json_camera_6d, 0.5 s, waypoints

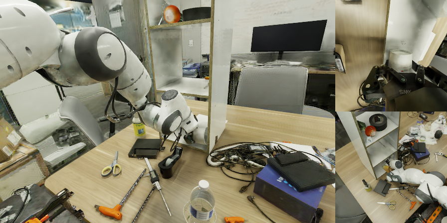R 148 132 894, 40 60 70, 31 -80 51, 72. Camera 563, -7 -91 -41
{"arm": {"position": [0.148, 0.132, 0.894], "rotation": [-0.864, -0.009, 0.503, 0.306, -0.803, 0.512], "gripper": 0.072}}

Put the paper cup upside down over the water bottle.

{"arm": {"position": [0.089, 0.101, 0.793], "rotation": [-0.944, 0.035, 0.327, 0.224, -0.662, 0.716], "gripper": 0.071}}
